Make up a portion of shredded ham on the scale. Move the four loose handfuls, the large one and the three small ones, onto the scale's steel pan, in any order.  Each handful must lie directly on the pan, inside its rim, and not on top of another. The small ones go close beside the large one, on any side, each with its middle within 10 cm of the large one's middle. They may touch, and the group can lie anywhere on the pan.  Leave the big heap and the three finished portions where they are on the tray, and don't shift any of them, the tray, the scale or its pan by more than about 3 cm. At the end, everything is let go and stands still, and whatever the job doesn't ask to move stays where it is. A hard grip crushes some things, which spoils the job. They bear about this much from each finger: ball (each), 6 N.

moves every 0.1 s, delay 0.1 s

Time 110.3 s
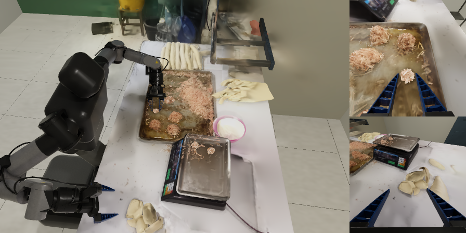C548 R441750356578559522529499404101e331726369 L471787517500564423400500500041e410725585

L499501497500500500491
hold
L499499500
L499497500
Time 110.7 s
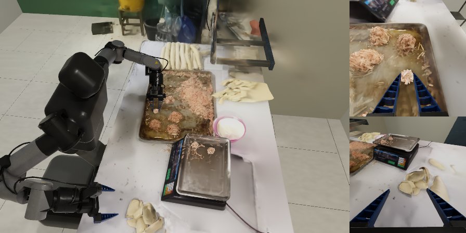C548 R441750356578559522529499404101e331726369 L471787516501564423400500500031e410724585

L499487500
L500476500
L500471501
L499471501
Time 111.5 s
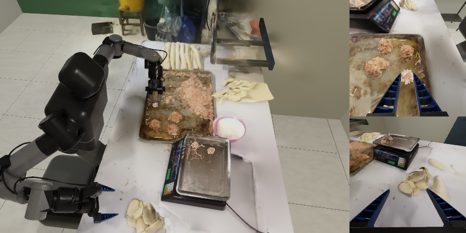C548 R441750356578559522529499404101e331726369 L471773516501564423400501499031e410716586

hold
hold
L504492490
L509486480500499501500
L516479466500497499500
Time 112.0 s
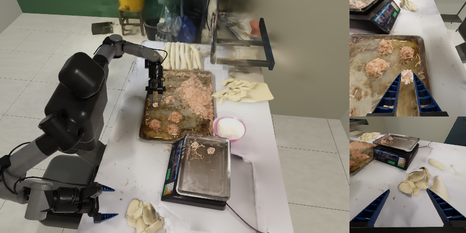C548 R441750356578559522529499404101e331726369 L471772515500564423400499499031e410716586

L521475457500496499500
L523473449500496499500
L526474446500495498500
L526475443500495498500
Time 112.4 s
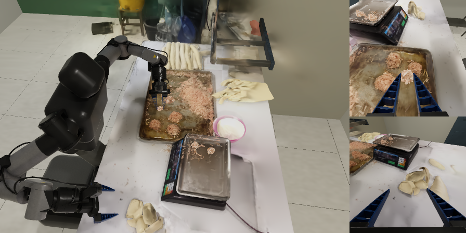C548 R441750356578559522529499404101e331726369 L479763499505565424400498491031e420716583

L526477443500495499500
L526478442499495498500e543510467
L527479442499494498500e542508463
L526481441500494499500
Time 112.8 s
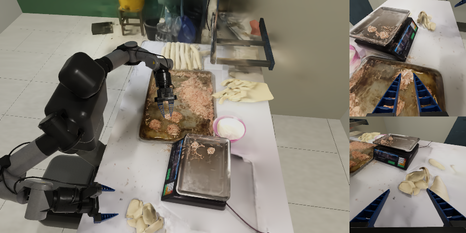C548 R441750356578559522529499404101e331726369 L492754474515565425402499480031e438719571

L526483441500495499500
L526486442500495499500
L527488442500493499500
L527490441500493499500
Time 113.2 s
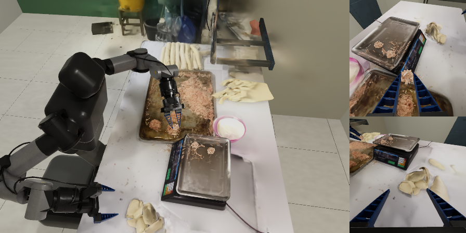C548 R441750356578559522529499404101e331726369 L502748453521565427404499472031e452719555

L526492440500493499500e522498439
L526496441500493500500e516499437
L525499440500493500500
L527507442500492500500
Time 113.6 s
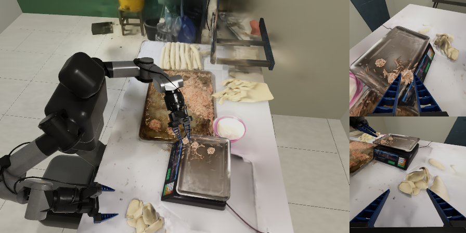C548 R441750356578559522529499404101e331726369 L514746430530564429408500461031e462718531

L525514443500492500500
L520524456501494500500
L515529466501496500500
L510528482
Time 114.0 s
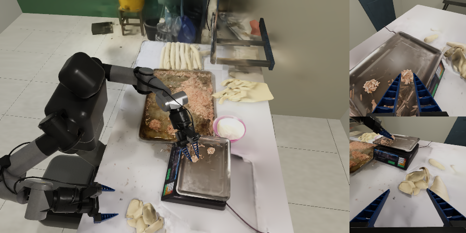C548 R441750356578559522529499404101e331726369 L525753407537564433413500451031e462716505

L503522491
L502513497500499500508
L500508500500500500508
L500502500500500500505
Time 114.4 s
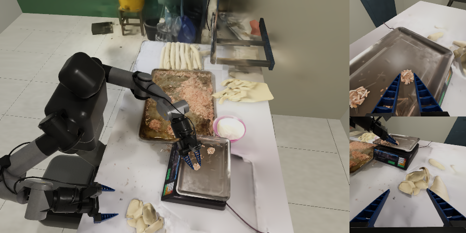C548 R441750356578559522529499404101e331726369 L527760403538565434414500450035e460718498

hold
hold
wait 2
L498488506
L497476512
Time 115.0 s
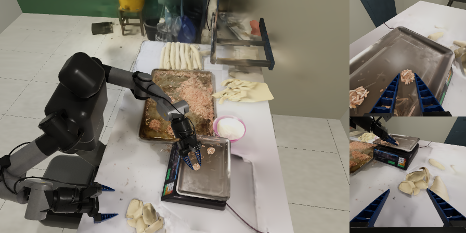C548 R441750356578559522529499404101e331726369 L527761403538565434414500450038e460719498

L494470531500502499500
L489471545
L488482559500502500500
L484489562500503500500
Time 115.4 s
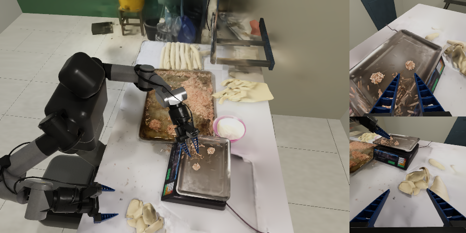C548 R441750356578559522529499404101e331726369 L523749417537565433412500452038e462717516

L484497566500502500538
L484500566500502500538
L484505567500502500524e479515558
L484505566500502500506e474516554
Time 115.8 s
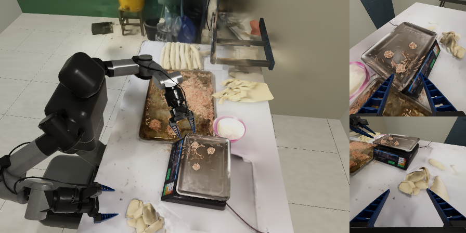C548 R441750356578559522529499404101e331726369 L517748439535565432411500455069e460718539

L483508566
L484509566500501500500
L484512566500502500500
L485513566
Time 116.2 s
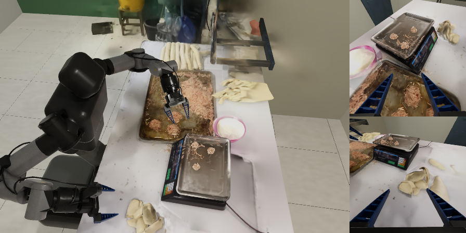C548 R441750356578559522529499404101e331726369 L509751469532564430409501459075e446723563

L485514565500501501500
L484515565e457504531
L484517565500500501500e457505526
L484519565500501501500
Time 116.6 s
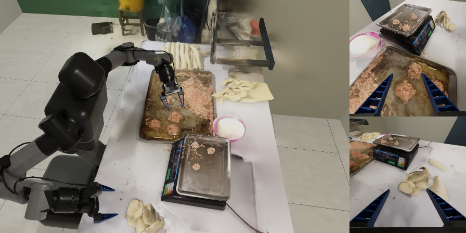C548 R441750356578559522529499404101e331726369 L502756495530564429408501462075e429723577

L484520565
L484521565500500501500
L484524564
L485525563500500501500
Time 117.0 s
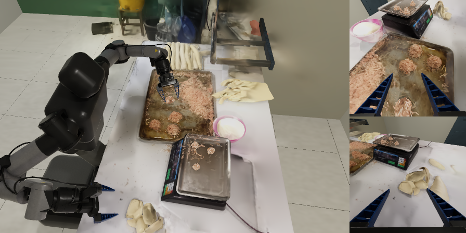C548 R441750356578559522529499404101e331726369 L495764520528564429407501464075e414724584

L485526557
L487526552500500501500
L490522538
L494518527e499496501
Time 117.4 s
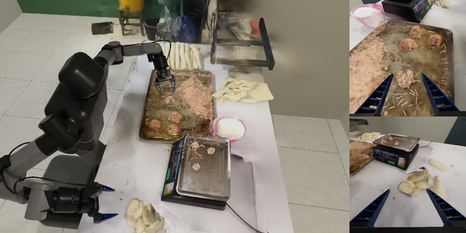C548 R441750356578559522529499404101e331726369 L489774542526565429406501466075e408726585

L497510513e500493502
L498505506
hold
hold
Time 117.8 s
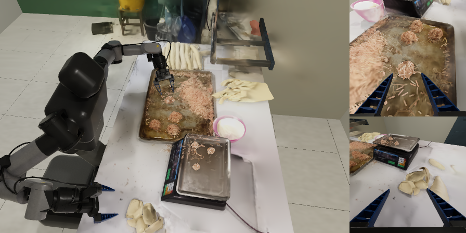C548 R441750356578559522529499404101e331726369 L488778547527565428406500465075e407725585

hold
L503507495
L506514489
L507518485
L508518485
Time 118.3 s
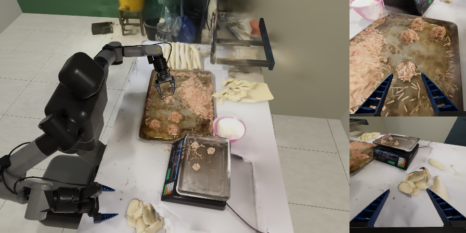C548 R441750356578559522529499404101e331726369 L490781545527565429406500465075e408727584

L506514490e507503497
L503511495e505499499
L501507499
L500504499
